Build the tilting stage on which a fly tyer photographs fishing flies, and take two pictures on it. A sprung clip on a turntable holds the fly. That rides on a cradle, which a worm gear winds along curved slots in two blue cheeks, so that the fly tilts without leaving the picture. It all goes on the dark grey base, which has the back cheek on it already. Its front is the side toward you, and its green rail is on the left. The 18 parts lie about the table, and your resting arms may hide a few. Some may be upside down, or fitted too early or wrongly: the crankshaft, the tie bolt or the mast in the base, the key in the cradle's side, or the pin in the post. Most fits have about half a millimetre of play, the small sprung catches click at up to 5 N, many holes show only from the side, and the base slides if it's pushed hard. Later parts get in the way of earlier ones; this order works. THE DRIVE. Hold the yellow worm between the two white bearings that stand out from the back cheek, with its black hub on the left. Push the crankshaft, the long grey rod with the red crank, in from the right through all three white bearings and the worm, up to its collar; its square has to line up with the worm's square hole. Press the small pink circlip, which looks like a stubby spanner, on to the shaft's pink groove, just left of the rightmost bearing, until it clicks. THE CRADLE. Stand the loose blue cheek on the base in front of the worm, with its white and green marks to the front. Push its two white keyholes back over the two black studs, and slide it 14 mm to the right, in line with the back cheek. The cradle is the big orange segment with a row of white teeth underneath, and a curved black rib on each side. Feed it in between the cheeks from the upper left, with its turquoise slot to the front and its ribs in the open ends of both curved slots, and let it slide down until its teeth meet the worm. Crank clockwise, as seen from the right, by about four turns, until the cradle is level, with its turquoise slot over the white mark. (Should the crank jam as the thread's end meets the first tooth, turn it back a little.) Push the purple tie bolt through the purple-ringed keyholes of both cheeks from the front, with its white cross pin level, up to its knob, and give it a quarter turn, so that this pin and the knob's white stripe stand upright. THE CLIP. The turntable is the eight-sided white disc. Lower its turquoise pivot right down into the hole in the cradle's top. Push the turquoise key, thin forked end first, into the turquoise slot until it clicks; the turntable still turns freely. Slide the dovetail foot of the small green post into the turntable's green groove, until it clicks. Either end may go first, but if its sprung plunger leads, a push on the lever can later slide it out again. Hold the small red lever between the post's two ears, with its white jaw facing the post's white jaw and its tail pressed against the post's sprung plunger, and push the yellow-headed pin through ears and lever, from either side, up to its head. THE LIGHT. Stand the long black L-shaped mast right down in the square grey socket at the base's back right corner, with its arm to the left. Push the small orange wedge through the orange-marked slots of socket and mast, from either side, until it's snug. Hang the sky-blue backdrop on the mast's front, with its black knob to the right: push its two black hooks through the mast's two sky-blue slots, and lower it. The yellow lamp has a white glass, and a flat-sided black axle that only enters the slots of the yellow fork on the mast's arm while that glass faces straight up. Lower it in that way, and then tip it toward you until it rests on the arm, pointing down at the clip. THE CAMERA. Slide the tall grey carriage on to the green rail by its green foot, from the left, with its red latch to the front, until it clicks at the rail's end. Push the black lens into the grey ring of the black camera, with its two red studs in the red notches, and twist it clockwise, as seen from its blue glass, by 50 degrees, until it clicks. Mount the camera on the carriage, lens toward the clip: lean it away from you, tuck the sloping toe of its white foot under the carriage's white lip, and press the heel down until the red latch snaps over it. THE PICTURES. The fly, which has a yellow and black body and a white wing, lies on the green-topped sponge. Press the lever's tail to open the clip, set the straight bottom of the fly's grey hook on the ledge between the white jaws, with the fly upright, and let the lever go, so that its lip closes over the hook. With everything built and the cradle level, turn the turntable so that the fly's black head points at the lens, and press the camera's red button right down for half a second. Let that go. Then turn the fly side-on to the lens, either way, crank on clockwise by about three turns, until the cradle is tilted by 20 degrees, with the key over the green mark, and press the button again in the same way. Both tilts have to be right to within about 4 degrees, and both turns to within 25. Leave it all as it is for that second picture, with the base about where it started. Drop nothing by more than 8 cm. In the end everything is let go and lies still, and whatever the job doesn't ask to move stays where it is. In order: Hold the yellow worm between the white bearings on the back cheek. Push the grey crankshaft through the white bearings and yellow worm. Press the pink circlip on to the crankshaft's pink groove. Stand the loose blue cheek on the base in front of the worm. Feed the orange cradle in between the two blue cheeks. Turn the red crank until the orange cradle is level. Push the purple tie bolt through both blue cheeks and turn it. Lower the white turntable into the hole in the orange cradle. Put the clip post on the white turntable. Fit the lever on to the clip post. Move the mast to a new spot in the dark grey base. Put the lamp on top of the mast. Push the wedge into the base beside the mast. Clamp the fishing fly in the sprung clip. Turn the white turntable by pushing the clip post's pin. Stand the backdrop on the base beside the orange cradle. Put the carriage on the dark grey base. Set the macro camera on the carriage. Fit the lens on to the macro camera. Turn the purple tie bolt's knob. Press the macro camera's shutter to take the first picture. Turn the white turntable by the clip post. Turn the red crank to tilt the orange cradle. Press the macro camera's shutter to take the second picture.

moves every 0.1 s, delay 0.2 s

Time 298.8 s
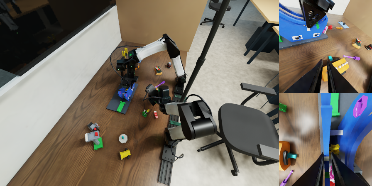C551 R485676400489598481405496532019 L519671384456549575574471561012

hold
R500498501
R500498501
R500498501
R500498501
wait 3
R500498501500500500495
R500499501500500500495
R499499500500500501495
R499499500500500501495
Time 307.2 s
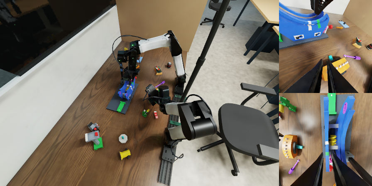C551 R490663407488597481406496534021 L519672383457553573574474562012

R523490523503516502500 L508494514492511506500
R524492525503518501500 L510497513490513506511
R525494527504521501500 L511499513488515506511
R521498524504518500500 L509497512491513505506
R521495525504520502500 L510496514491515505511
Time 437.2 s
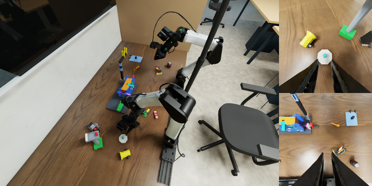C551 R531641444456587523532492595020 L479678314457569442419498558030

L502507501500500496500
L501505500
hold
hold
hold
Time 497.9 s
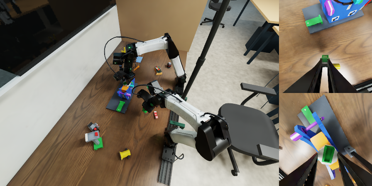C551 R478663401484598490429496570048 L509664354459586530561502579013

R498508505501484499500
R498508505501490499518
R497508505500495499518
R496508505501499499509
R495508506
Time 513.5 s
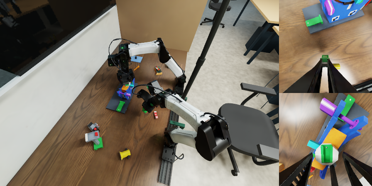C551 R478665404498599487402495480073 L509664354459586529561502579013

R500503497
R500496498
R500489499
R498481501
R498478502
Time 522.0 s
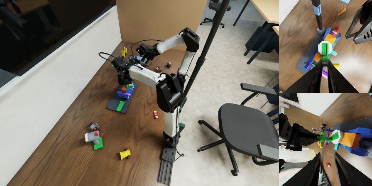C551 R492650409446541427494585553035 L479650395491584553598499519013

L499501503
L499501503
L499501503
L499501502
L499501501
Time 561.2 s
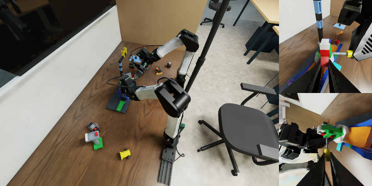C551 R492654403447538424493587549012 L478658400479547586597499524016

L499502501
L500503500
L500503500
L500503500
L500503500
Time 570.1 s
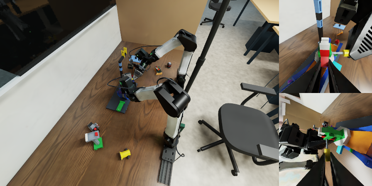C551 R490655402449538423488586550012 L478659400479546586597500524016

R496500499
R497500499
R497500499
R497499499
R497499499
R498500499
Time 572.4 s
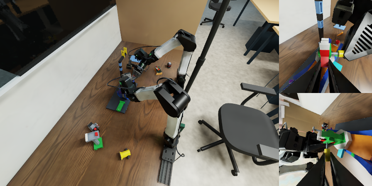C551 R487655401448538424491586550012 L478659399478546586597500525016

R498500499
R499500500
hold
hold
hold
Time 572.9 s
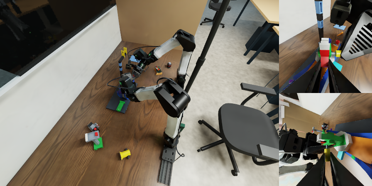C551 R486655401448538424491586550012 L478659399478546586597500524016

hold
R501499500
R500499500499500499490
hold
R499499500
R499499499499501499490
hold
R499499499
hold
R499499500499501500490
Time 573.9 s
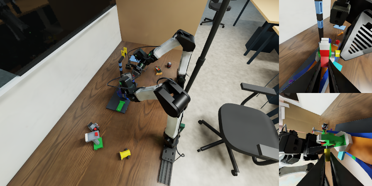C551 R486654400448538424493587549012 L478659399478546586597500524016

R498500500
hold
R500500500
hold
R500500500499501500490
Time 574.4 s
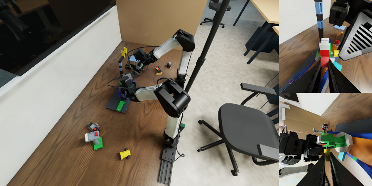C551 R485654400447538424493588548012 L478659399478546586597500524016

R499500500
R499501500
R499501500
R498501500
R498501500
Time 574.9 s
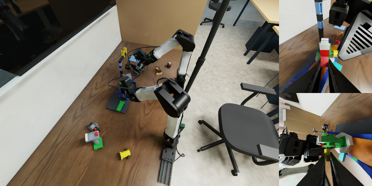C551 R485654400447537424494588547012 L478659399478546586597500524016

R497501500
R497501499
R496501499
R497500500
R497500500
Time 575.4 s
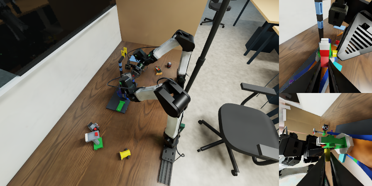C551 R484654400447537424493588547012 L478659399478546586597500524016

R497500500
R497500500
R498500500
hold
hold
hold
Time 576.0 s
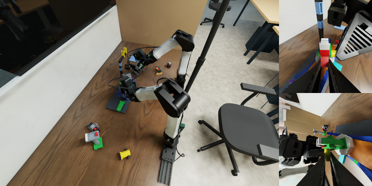C551 R484654400447537424493588547012 L478659399478546586597500525016

R498500500
hold
R498500500
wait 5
R500500501
R500500501500500500514
R500500500500500500510
R501500500500500500506
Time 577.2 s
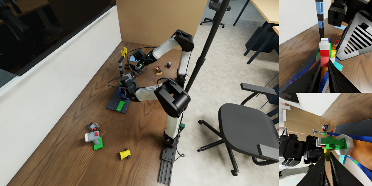C551 R483654400447537424494588547014 L478659399478546586597500525016

R504503500
R505503500
R505503500
R505503499
R508500505 L499500499
R511498511
R517492520 L499499500500499500514
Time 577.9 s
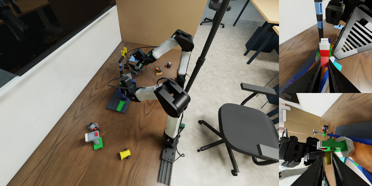C551 R483654400447537424494588547021 L478659399479546586597500524016

R521484529500500503500 L499499500500499500509
R520480537505501511500 L499496493500499501505
R518479540510501519500 L501492487
R513486538514500524500 L504487477
R509494534516500526500 L505479469
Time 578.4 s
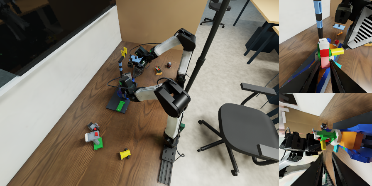C551 R490653411446539426497588548021 L479659399480547586597499523024

R506505530517500524500 L499472471501495503500
R503510530518501523500 L496469477501493503500
R501513528518501520500 L491463489501488503500
R500517528517501517500 L485459496501483503500
R500518521512501512500 L482460501502483503500
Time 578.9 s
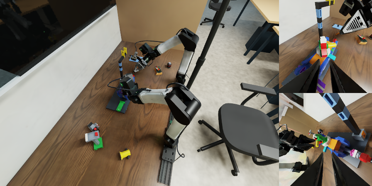C551 R491654424432535436473570567021 L482652390478548585597499526024

R500519521513502511500 L479455511504480504505
R500519523513503511500 L479455518504477503505
R500518522512503509500 L480461517503478503500
R500521524513504509500 L477466521504475502505
R499522527516505511500 L475475524504472501505
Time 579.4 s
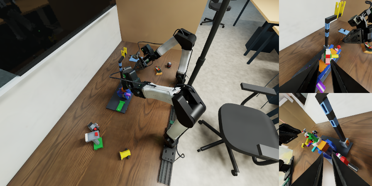C551 R489660432425533443463551578021 L479638396461545580590501543028

R500519522512504507500 L478485519503477500500
R501521524513505506500 L480490519504474501505
R500520527516505509500 L480490524505472502505
R500523533519506511500 L485493533507469503507
R502525534520507510500 L487496532508467504506
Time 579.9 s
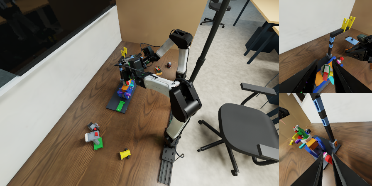C551 R488666441418530452460528587021 L476634407444543570578501562037

R502525534521507509500 L491502528508465505500
R502524534521507509500 L495505525508465507500
R503519525515505505500 L493500511507472506500
R504518523513505504500 L494501506506474507500
R503514523513504504500 L495498506507475508500
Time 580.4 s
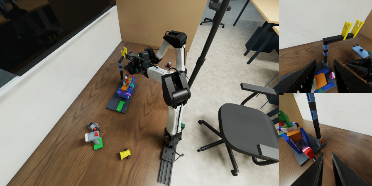C551 R487674453410528465463499593021 L479640424424538553557501582042

R503515523511505503500 L496500507506477508500
R502513522510505503500 L497506506504480507500
R501509521509504503500 L491504502503482507500
R501509519507504502500 L488501500503483506500
R500505516506503502500 L490497498503487505500
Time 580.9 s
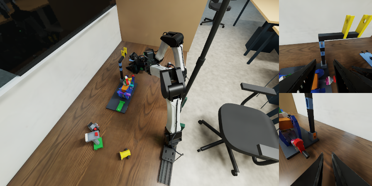C551 R487678458408527471466485593021 L479644428412531537540503592042

R499502513504503501500 L491496498504491504500
R499500512503503501500 L491496498503493503500
R499500511502503501500 L489497500503494503500
R499500511501503500500 L487499501502494502500
R500501510 L487499501502495502500
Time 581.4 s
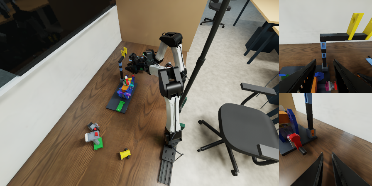C551 R487679460408526473467480592021 L477645429409527531533503594042

R500500508 L487498499502495502500
R500501504 L488497497501495502500
R500501502 L488496497502495502500
L489496497502495502500
L489496497501495502500
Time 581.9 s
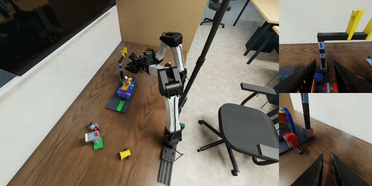C551 R487679462407527475469479593021 L477646430409527531533503594042

L489496497501495502500
L491497495501495502500
L494498496501496502500
L498499498
hold
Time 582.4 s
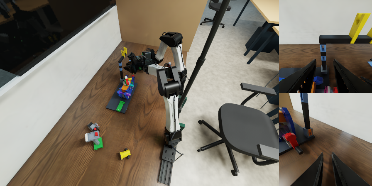C551 R487680462407527475469480593021 L474645430408525528530502595042

hold
hold
hold
hold
L495502501
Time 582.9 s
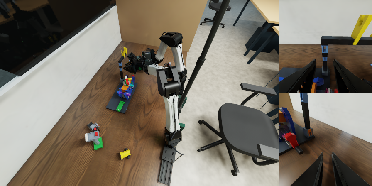C551 R487680462407527475469480593021 L474645429407525527528502596042

L490503501500499499500
L485505502
L483506502
L483508503
L485509506
L488507506499503499500
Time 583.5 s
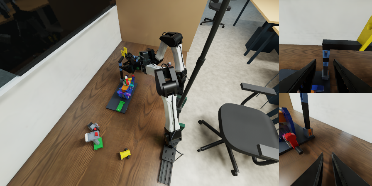C551 R487680462407527475469480593021 L468646430406524525525500597042

L490506506499503499500
L492504506499503499500
L492503506499503499500
L495503505499503499500
L498504504
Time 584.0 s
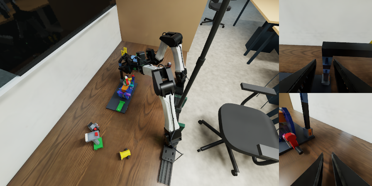C551 R487680462407527475469480593021 L464647431406524525526501597042

L500503503
L500503503
L500502503
L500502503499502500481
L500502502499502500481
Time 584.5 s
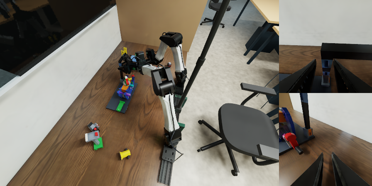C551 R487680462407527475469480593021 L463648432406524525526501596042

L500502501499501500490
hold
hold
hold
L500501499500500500483
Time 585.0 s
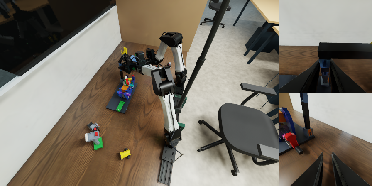C551 R487680462407527475469480593021 L463648432407525527528502596024

L500501499500500500483
L500501499500500500491
L500501499500500500491
L500501499500500500491
L500499499
L500496499
L500494499
L500491499
L500489499
L500486499
L500484499
L501481499
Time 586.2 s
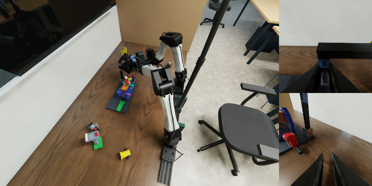C551 R487680462407527475469480593021 L463648432407525527528502596017

L501481498
L501481498
L502482498
L501482498
L501482498
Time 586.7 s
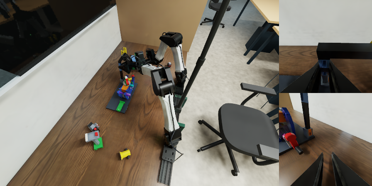C551 R487680462407527475469480593021 L463648432407526527529502596017

L501481498
L501482498
L501482498
L501483498
L501483498
L501484498
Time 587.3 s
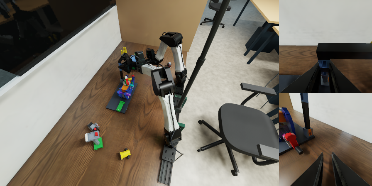C551 R487680462407527475469480593021 L463648433408527527529502596017

L501484498
L501485498
L501486498
L500494499
L499507500
L498515501
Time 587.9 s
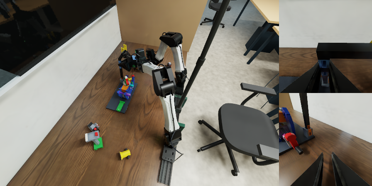C551 R487680462407527475469480593021 L464640432407523527529502596017

L498515501
L498515501
L498514501
L498514501
L498514501
L499514501
L499511501
L500506501
L501499500
L501493500500501500490
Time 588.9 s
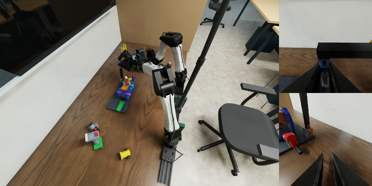C551 R487680462407527475469480593021 L463642432406524526527501596017

L502490500
L502488500
L502485500
L502482500
L502479500
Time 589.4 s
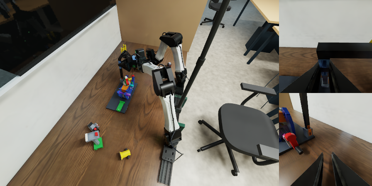C551 R487680462407527475469480593021 L463642432406524526527501596017

L503478500
L503474500
L503470500
L503464499500503501490
L503459498499504502490
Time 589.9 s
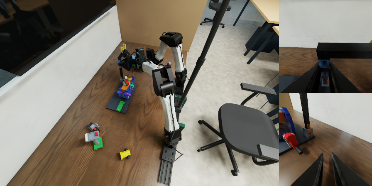C551 R487680462407527475469480593021 L463640432407525526527502596017

L505448496496508501490
L506436493493512501490
L506437492494511502490
L510431492496514503490
L516432490494517502490
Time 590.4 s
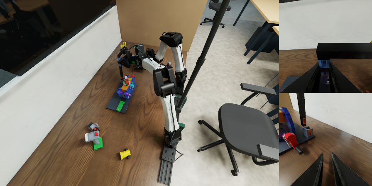C551 R487680462407527475469480593021 L463632430408529527531511594017

L518438491494517501490
L520435488494518501490
L523436484492520501490
L521445487495518502490
L524445485495519502490
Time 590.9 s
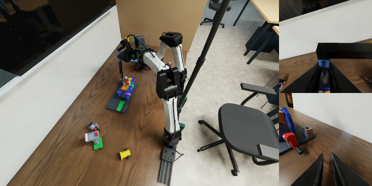C551 R487680462407527475469480593021 L467619425413536535545525586017

L528449480491520502490
L532452476488523502490
L533449474489524503490
L535453473489525503490
L536459473488525503490
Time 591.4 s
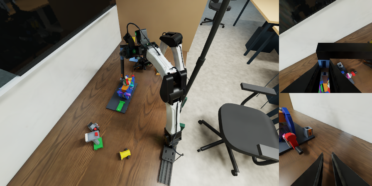C551 R487680462407527475469480593021 L473608417421544543560539569017

L536468473488525503490
L536474474488525504490
R501495489498499498500 L537482473487525503490
R501490479495498495500 L537493472485525503490
R503481468493497493500 L535502475485524502490
